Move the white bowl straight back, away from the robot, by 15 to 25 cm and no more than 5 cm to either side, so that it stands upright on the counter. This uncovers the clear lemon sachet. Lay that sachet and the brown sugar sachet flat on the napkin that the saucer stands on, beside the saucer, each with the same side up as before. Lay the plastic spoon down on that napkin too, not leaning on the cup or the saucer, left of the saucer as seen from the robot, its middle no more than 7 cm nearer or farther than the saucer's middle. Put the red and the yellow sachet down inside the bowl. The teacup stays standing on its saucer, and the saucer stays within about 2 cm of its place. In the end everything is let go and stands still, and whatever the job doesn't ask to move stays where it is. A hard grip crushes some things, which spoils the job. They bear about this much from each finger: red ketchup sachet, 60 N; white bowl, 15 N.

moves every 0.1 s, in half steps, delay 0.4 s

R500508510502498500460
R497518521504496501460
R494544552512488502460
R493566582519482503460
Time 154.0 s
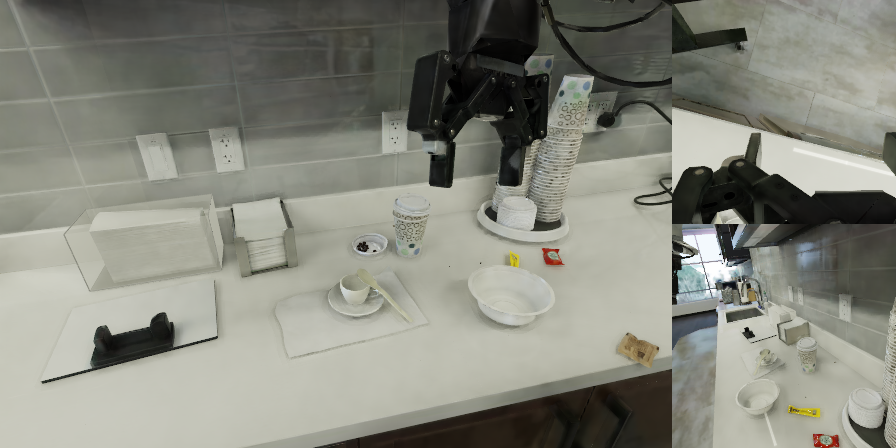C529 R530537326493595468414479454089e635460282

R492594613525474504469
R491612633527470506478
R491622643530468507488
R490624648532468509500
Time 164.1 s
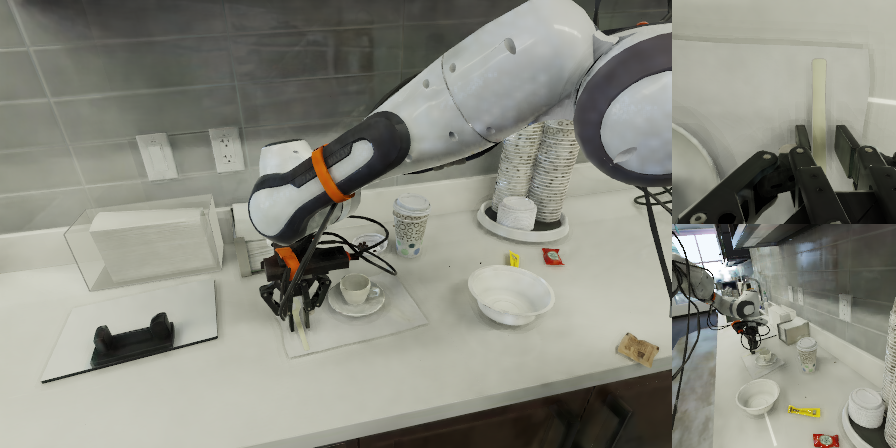C529 R475629383500599484405495469026e567515330

R687452540503528495520
R701482542504528497511
R705496539504526499500
R700498536506524501500
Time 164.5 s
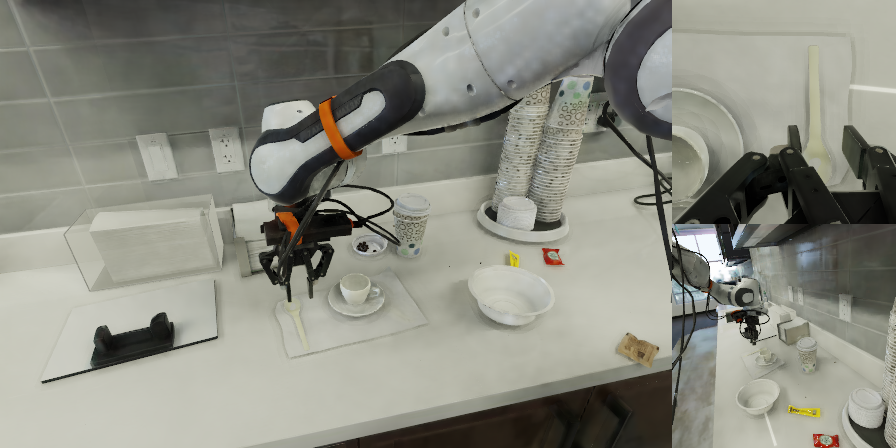C529 R479613388499599486404495473042e571506329

R696494535507522503500
R690490534507522503500
R688488534507522503500
R684488537509520503500
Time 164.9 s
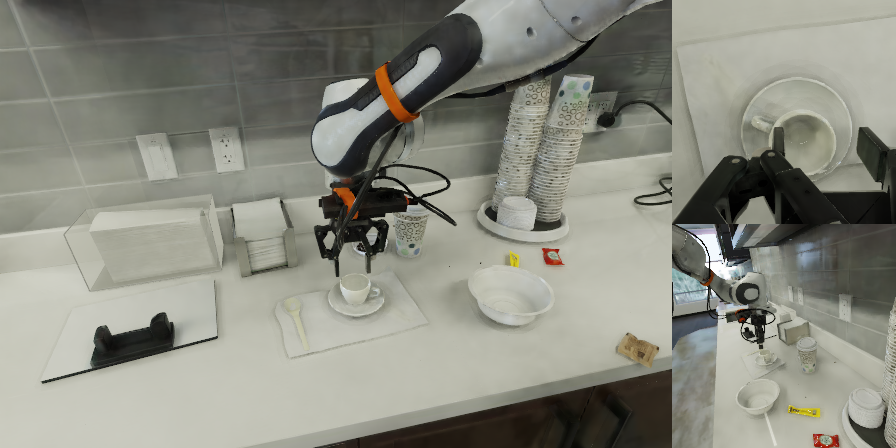C529 R507609398500599488401498486058e583491329

R681488539509520503500
R679488542509520503500
R677488544509520503500
R676490546509520503500
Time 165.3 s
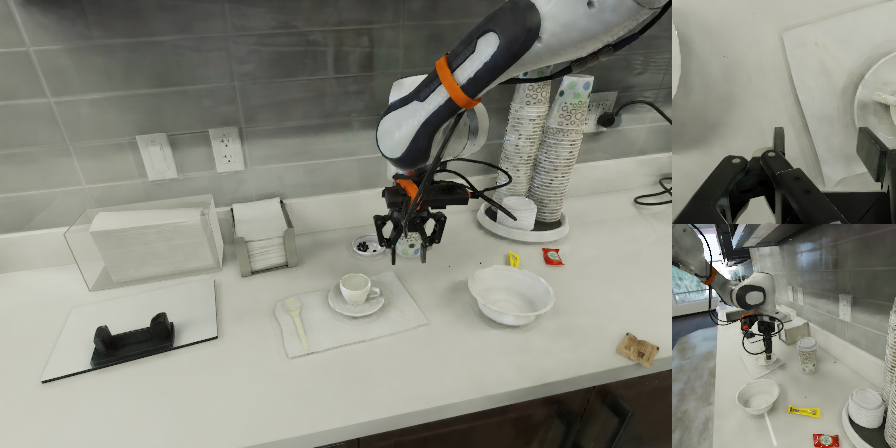C529 R535610406500599489400500498058e593482329

R674490547511520502500
R672490549511520502500
R670490549511520502500
R669492551508520501500
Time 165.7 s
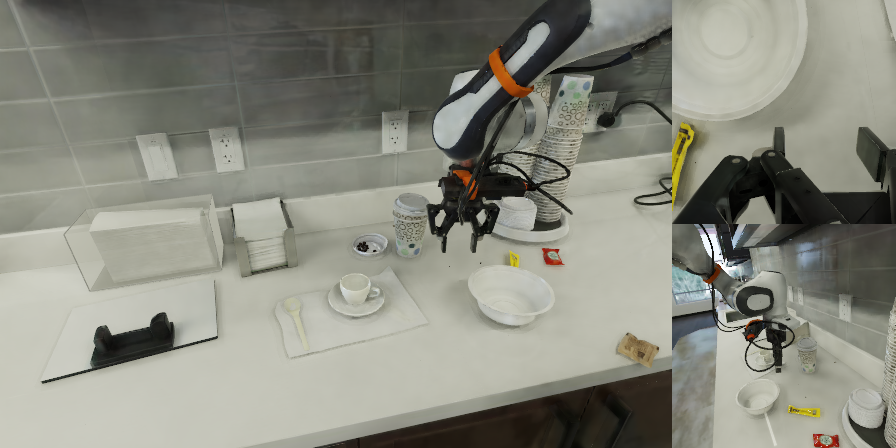C529 R566609415500600492400501510058e604477329

R669492553508518501500
R656502551510518500500
R644510551510516500500
R615524546510514498500
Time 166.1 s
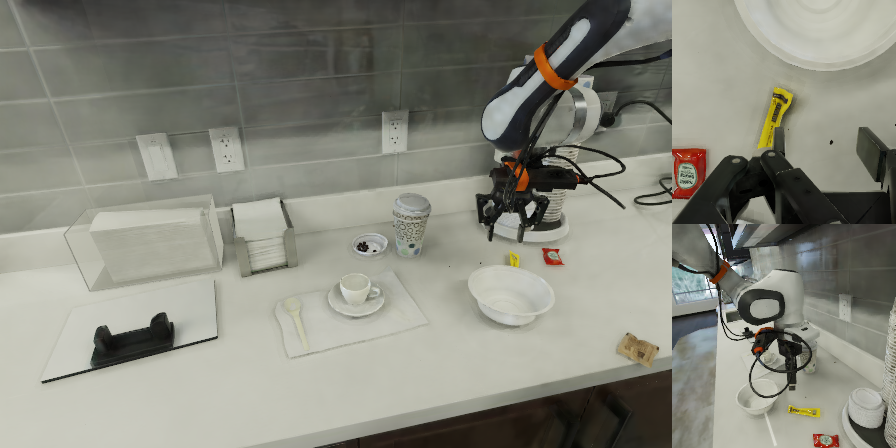C529 R590609422500600494402501520057e610475331

R592538542508512499500
R560538535506508497500
R538534534506506497500
R519522531506502497500
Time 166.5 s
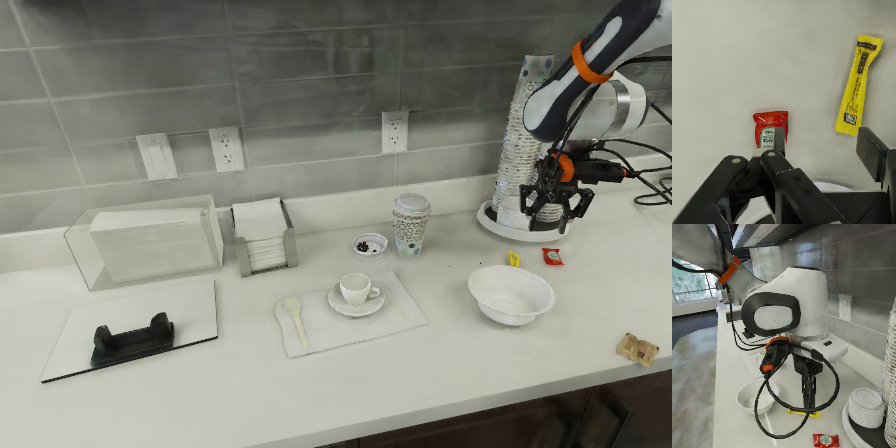C529 R615609429499600496404501529057e616475334

R509512529506500499500
R504504526506500499500
R504502524506500499500
R506500521506500499500
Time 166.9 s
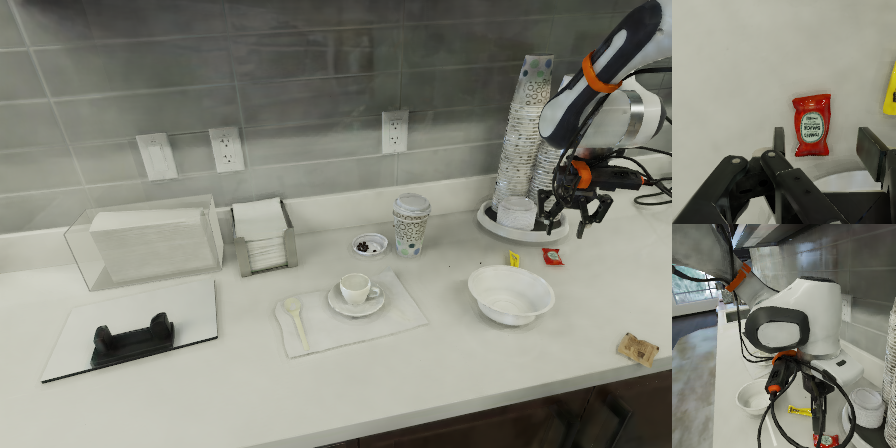C529 R625614431500600496406501534057e618478337

R505502519506500499500
R505502515
R504502512
R501502506
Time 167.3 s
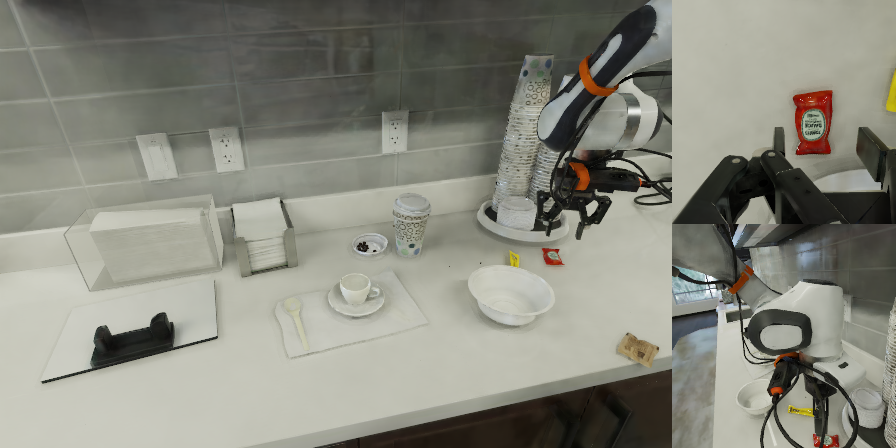C529 R625615432500600497406501534057e618479338

hold
hold
hold
hold
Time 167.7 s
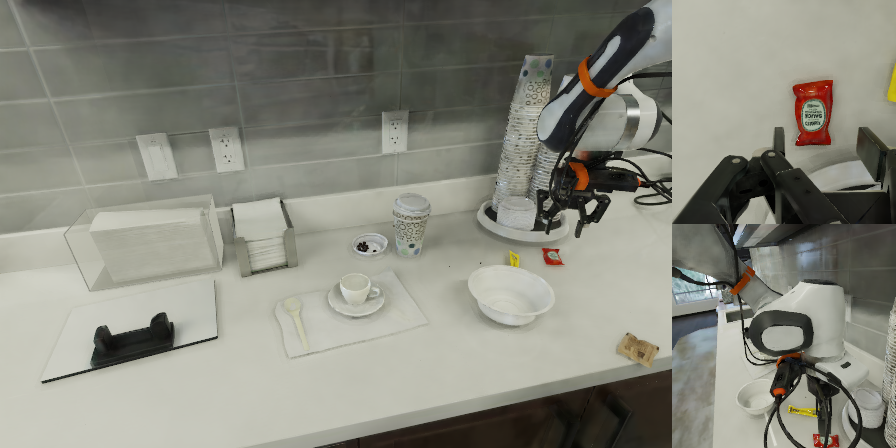C529 R626615434501600499406501534057e618479339

R495514493500498500500
R491528485500496500500
R488552478500494500500
R489572471500494500500
R494576473
R498572478
R502554486
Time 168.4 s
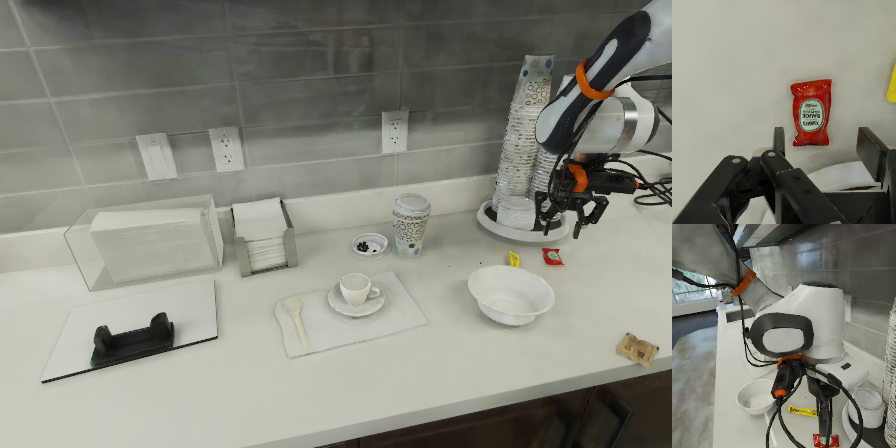C529 R625617434500600499406501533057e617481341

R502540489
R501526494
R499520496
R499514496
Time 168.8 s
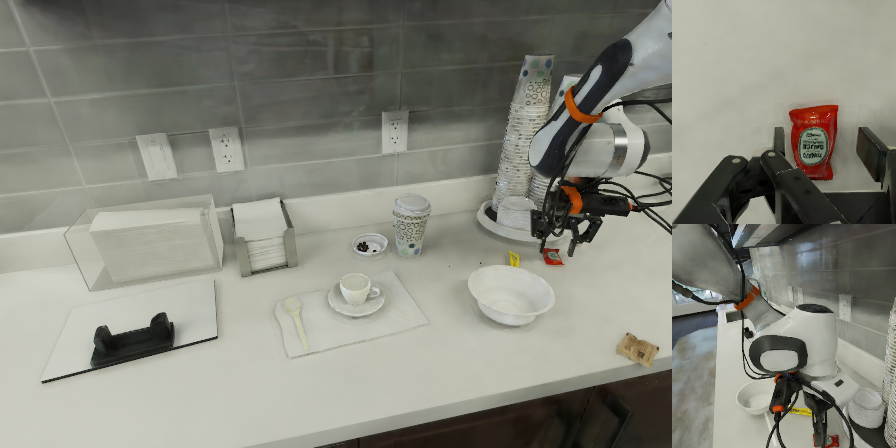C529 R624627431501600499405501531057e616484344

R500512498
R500510498
R500514498
R500514498
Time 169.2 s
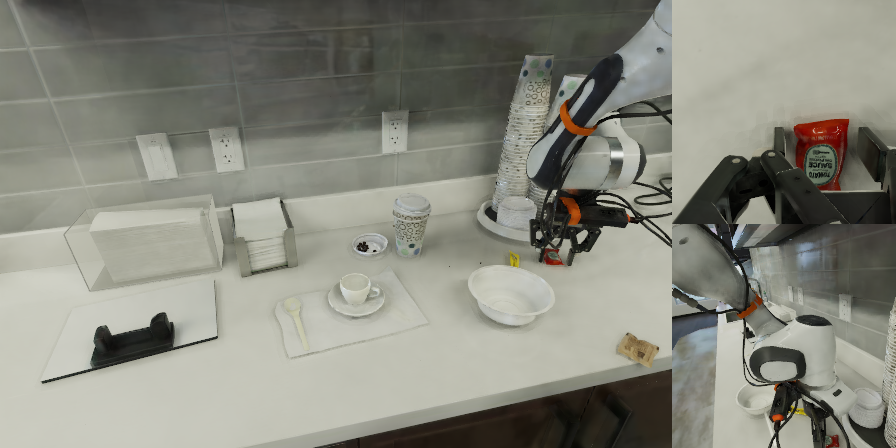C529 R624632430501600499405501531057e615486346

R500514498
R499514496
R499514496
R499514496
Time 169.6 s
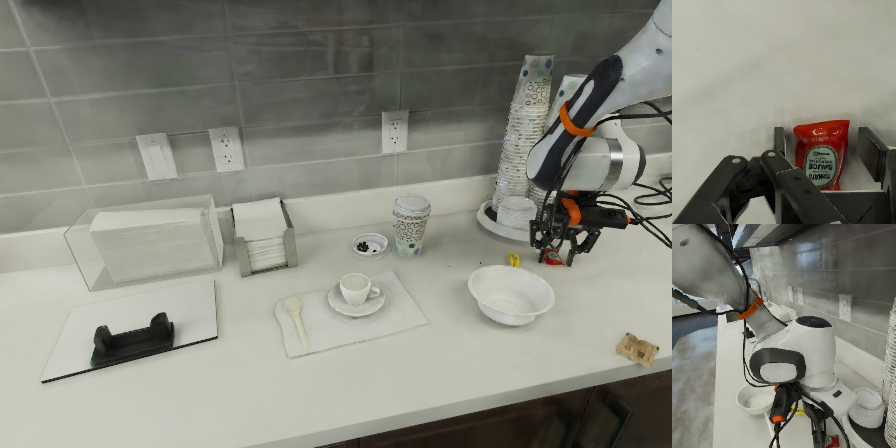C529 R624632431500600500405500531058e615486346

R499514496
R499514496
R499514496
R499508496500500500495
R501502496500500500495
R501502496500500500492
R505504493
R505504493498500498492
R507504491
R507504491498500498492
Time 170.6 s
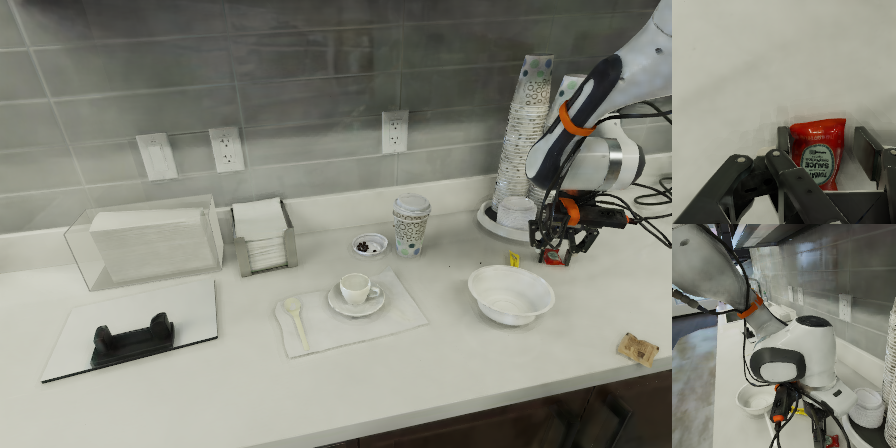C529 R623632431500600500405500531052e615486346

R507504491
R506504489498500498460
R504504489498500498461
R504506489498500498463
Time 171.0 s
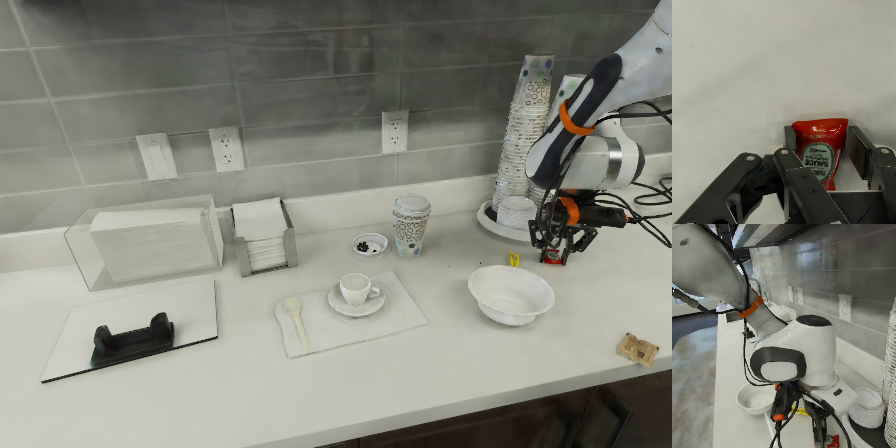C529 R623632431500600500405500531043e615486346

R504506489498500498463
R504490489498500498463
R504476489
R497434482
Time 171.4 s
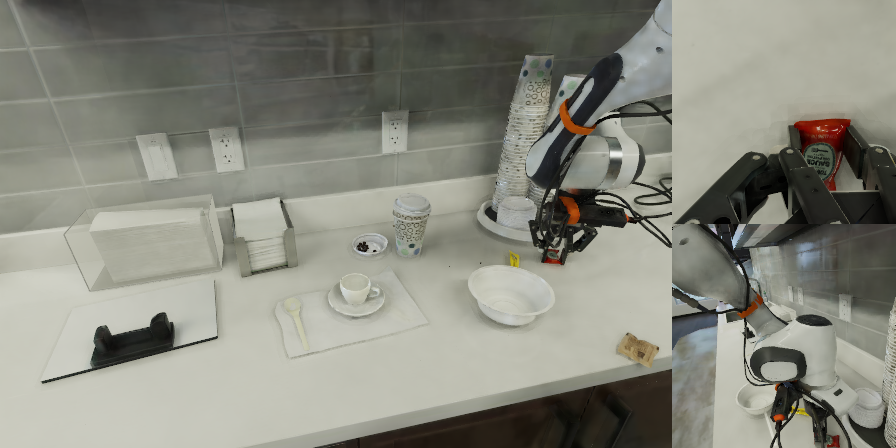C529 R623632432500600500405500531037e616486346

R492392477
R457362446
R421346416498506500490
R385380379498510502490
R365420354496512503490
R362460338496512503490
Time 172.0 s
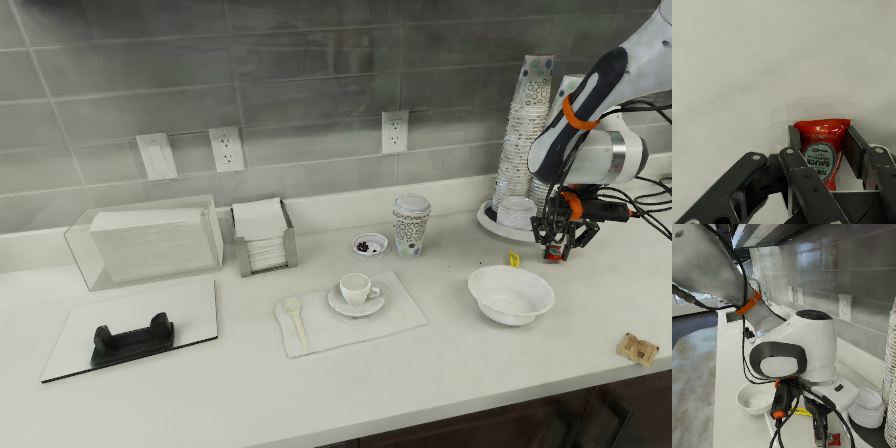C529 R623625432501600500404501529037e616482341

R366482339498512500490
R379490356502512500490
R386490371504510501490
R404488394504510501490
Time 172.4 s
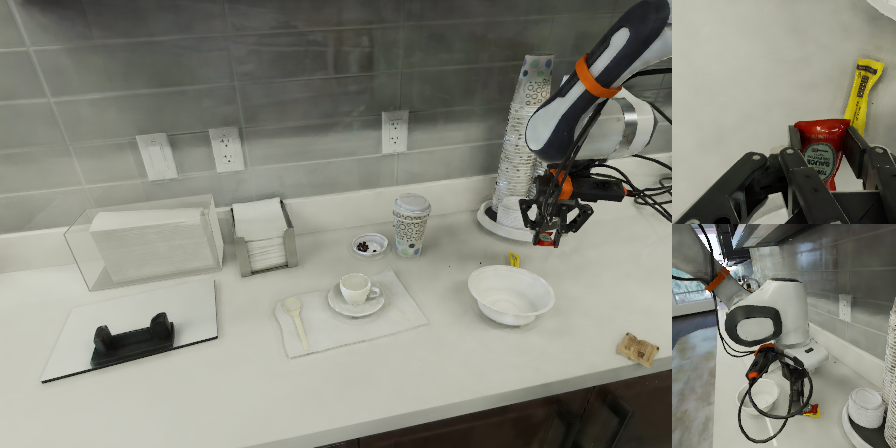C529 R604612416500600499405501532037e615472328

R421484414505510503490
R446482440505508503490
R463480459505508503490
R480480477504506501490
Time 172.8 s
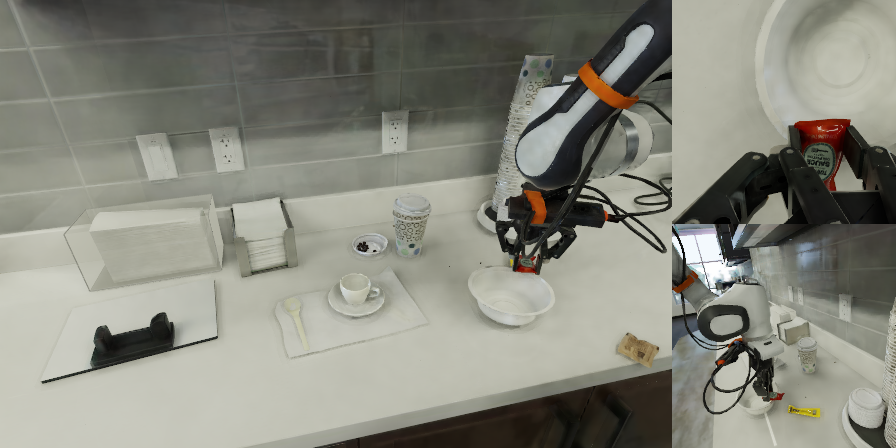C529 R586614396502600498406502535037e614468319

R490480487504506501490
R495480493504506501490
R495480495504504501490
R495480495
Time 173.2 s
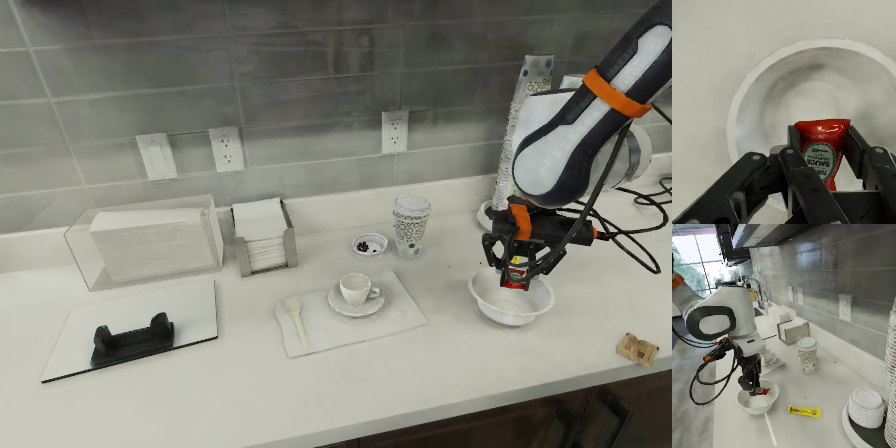C529 R580615389501600498407502536037e614467316

R495480495
R495482495
R497488494
R500494498
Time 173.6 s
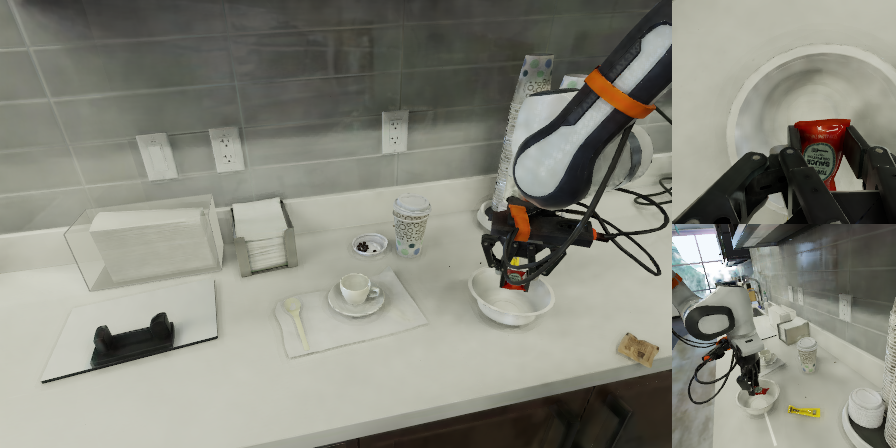C529 R579614389501600498407502537037e614466315

hold
R502502502
R503504504
R501504504
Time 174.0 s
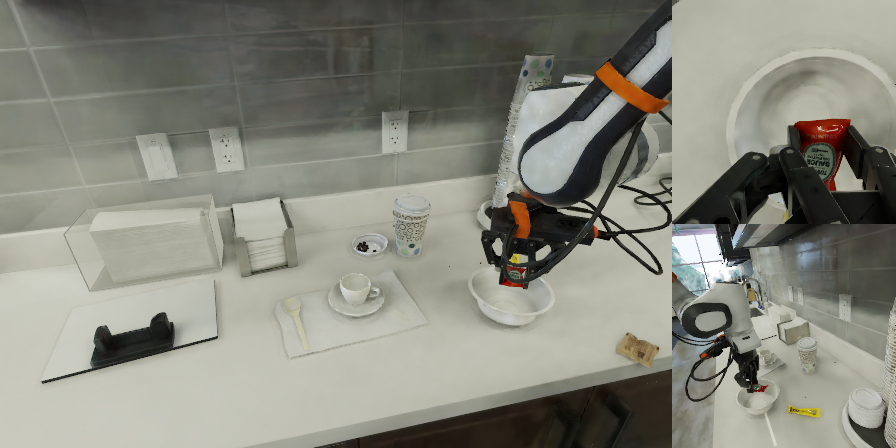C529 R578612388500600500407501538037e616465313

R501504504
R501504504
R498504502
R498504502
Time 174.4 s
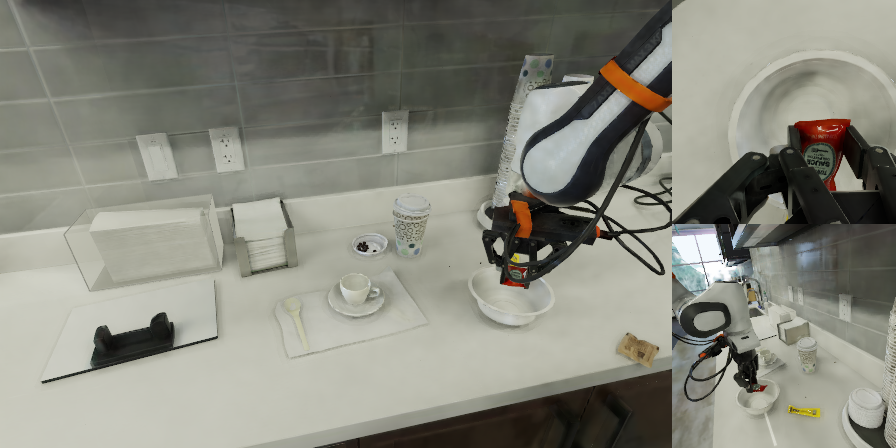C529 R579612388500600500408500538037e616465313

R498504502
R501504504
R501502504
R501502504
hold
R499500504
R499498504
R499498504
hold
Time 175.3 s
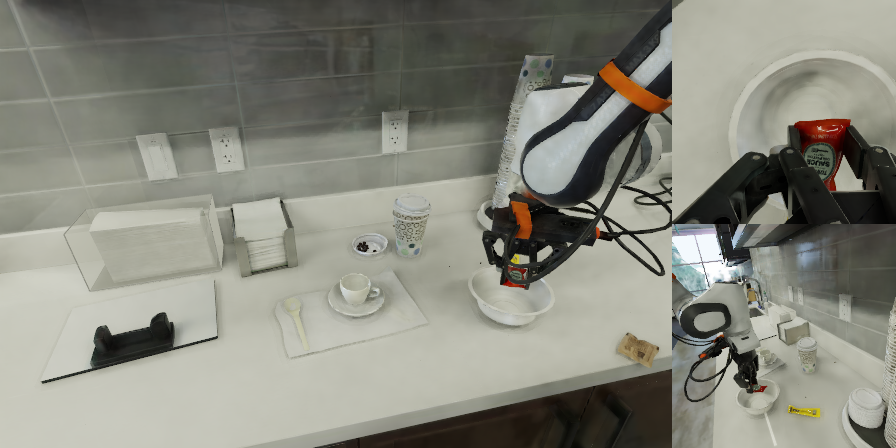C529 R579612388501600500408501538037e616465313

hold
hold
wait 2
R500512498
R500522498
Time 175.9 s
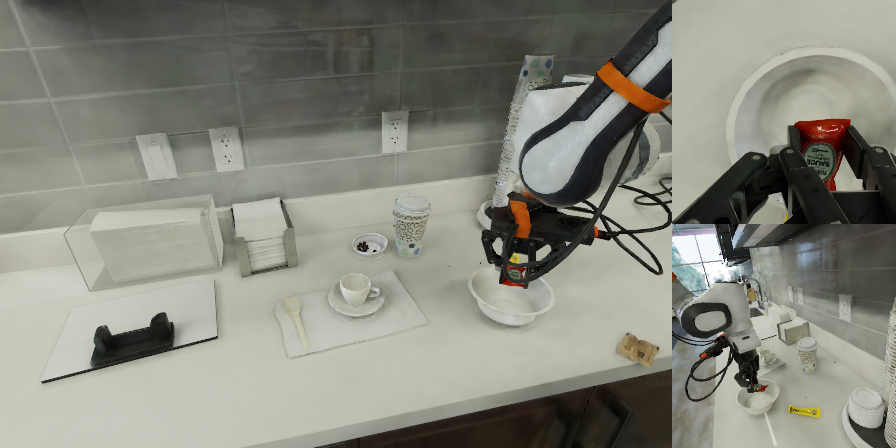C529 R578612388501600500408501538037e615465313

R498550498
R496574499
R494582499
R494582499
R494564501
R493548505
R493526505
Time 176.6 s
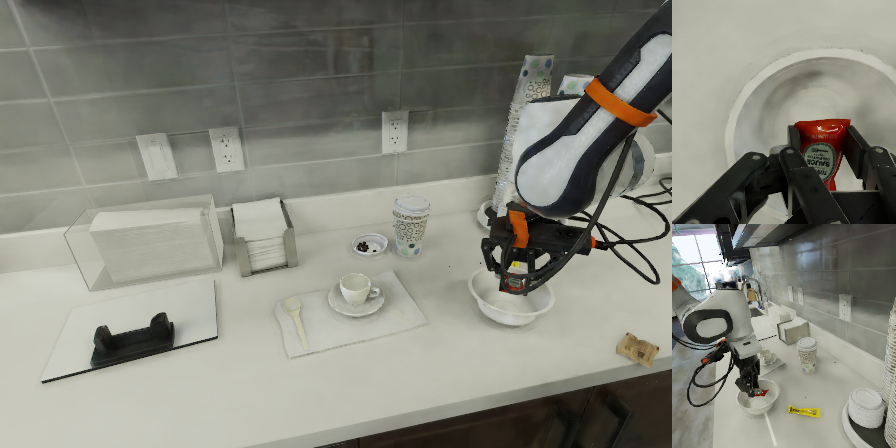C529 R579618388501600500408501539037e612467316

R493512505
R492504503
R494500501
R494500499
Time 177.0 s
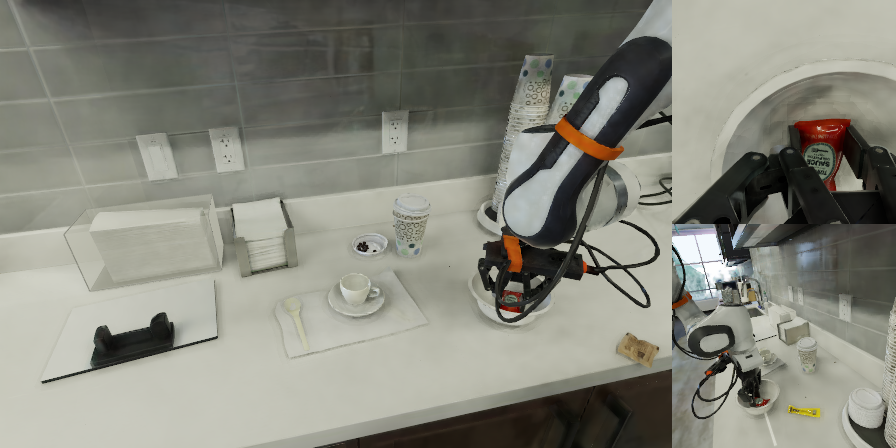C529 R579627387503600500408503539037e606472322

R496500499
hold
hold
hold
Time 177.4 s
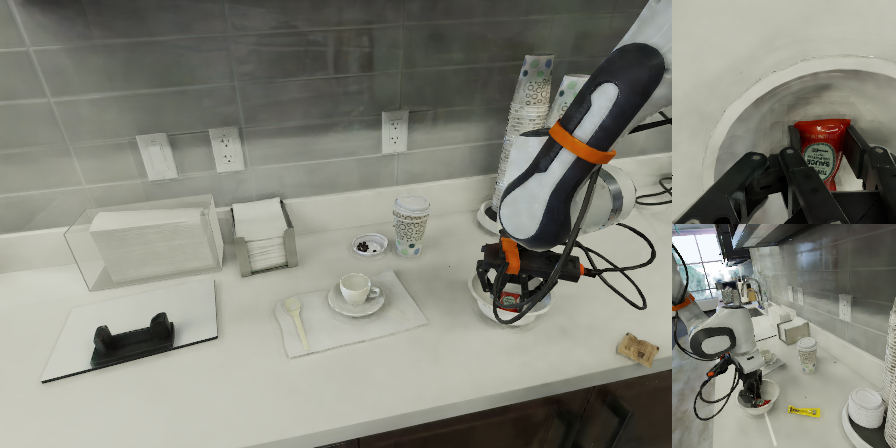C529 R579628388502600500408502538037e605473323

hold
R502498498500500500514
R502498498500500500513
R502498498500500500513
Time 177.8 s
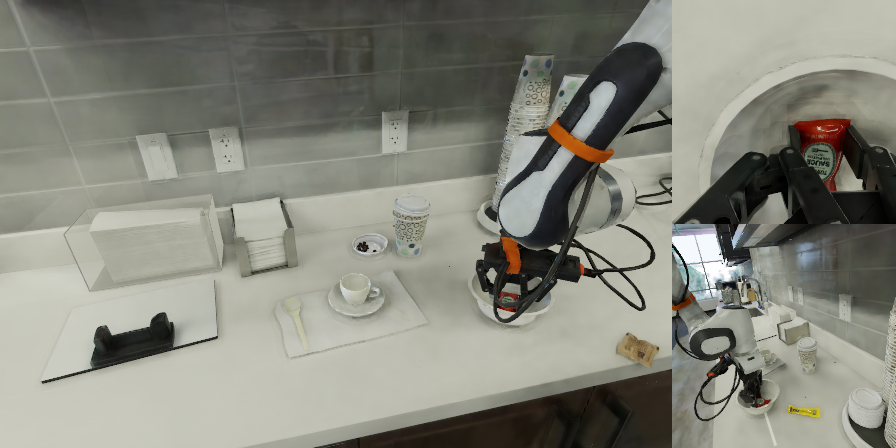C529 R578628388501600500408501538037e605473323

R502498498500500500507
R502484498
R502472498
R505434505
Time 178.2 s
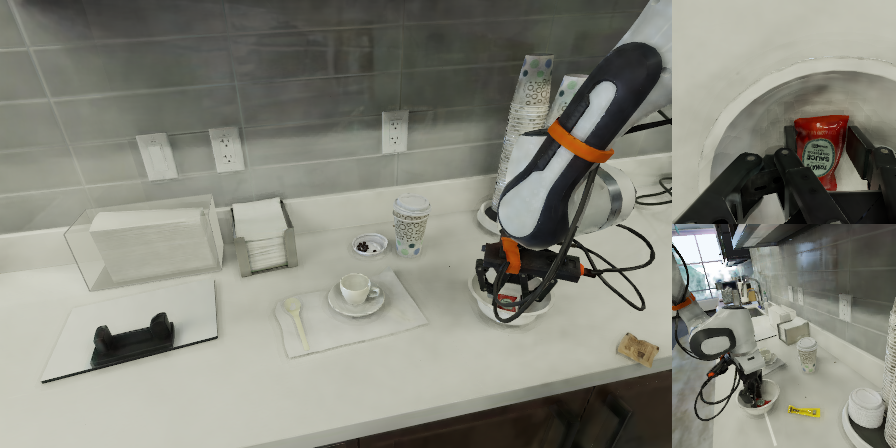C529 R578628388501600500408501538051e605473323

R510398511
R533380543496504499500
R552372572496508499500
R570406608496512499500
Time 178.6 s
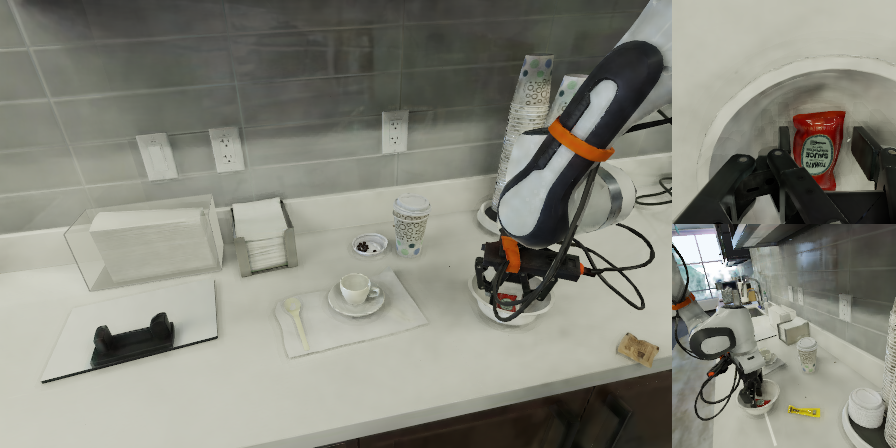C529 R578627389500600500407500538051e606472322

R586442632495512497500
R587486634495508495500
R578514629495508493500
R559536610493506493500
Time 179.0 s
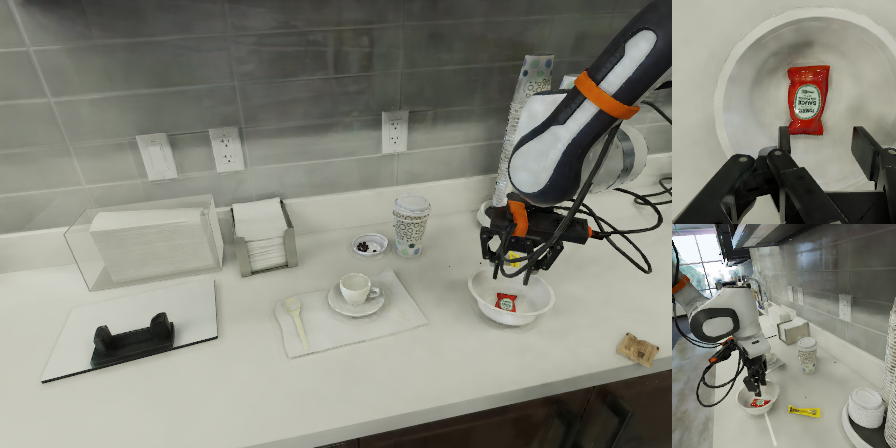C529 R582611399498600502408497540051e614468319

R541548593493504493500
R525544567493502495500
R514536548493502495500
R505522528493500497500
